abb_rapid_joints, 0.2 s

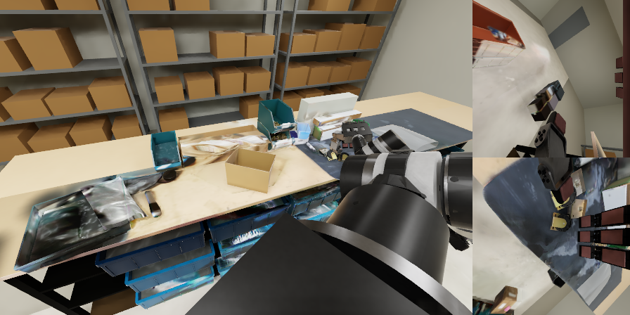R joints 59 -45 -36 -105 -8 48 39, 281 -1005 83, 77 -20 -61, -37 -92 -16, 66, tips -26 91 162, -18 159 185, -23 182 160, -21 201 132. L joints 82 72 141 110 100 -85 124, 405 480 60, 94 -1 -34, -12 -94 -32, 122, tips -34 -91 164, 70 -223 214, 65 -250 189, 62 -267 155. Torso joints 0. Base. Head -44 38. Camera 89 -40 655, 56 -55 -61, -70 -72 1
T_ROB_R: MoveAbsJ [59.3,-44.7,-35.6,-105.2,-8.1,47.9,39.1], vmax, fine, tool0;
T_ROB_R: g_MoveTo 66.2;
T_ROB_R: Set_thumb [-25.8,90.9,161.9];
T_ROB_R: Set_index [-18.4,159.3,184.6];
T_ROB_R: Set_middle [-23.2,182.2,160.5];
T_ROB_R: Set_ring [-21.0,201.1,132.3];
T_ROB_L: MoveAbsJ [81.8,71.7,140.9,109.8,99.8,-85.2,123.6], vmax, fine, tool0;
T_ROB_L: g_MoveTo 122.0;
T_ROB_L: Set_thumb [-34.2,-91.0,164.0];
T_ROB_L: Set_index [70.3,-223.1,214.1];
T_ROB_L: Set_middle [64.9,-250.0,188.6];
T_ROB_L: Set_ring [61.8,-267.1,155.1];
Set_torso [0.0];
Set_base [0.0,0.0,0.0];
Set_head [-43.8,38.0];

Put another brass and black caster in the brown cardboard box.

T_ROB_R: MoveAbsJ [59.6,-44.6,-36.8,-104.8,-10.0,47.5,38.2], vmax, fine, tool0;
T_ROB_R: g_MoveTo 65.5;
T_ROB_R: Set_thumb [-25.3,91.0,161.5];
T_ROB_R: Set_index [-18.2,159.7,184.9];
T_ROB_R: Set_middle [-22.9,182.5,160.7];
T_ROB_R: Set_ring [-20.6,201.5,132.6];
T_ROB_L: Set_thumb [-34.3,-90.9,164.1];
T_ROB_L: Set_index [70.2,-223.1,214.1];
T_ROB_L: Set_middle [64.8,-250.0,188.6];
T_ROB_L: Set_ring [61.7,-267.1,155.1];
Set_head [-43.7,38.0];
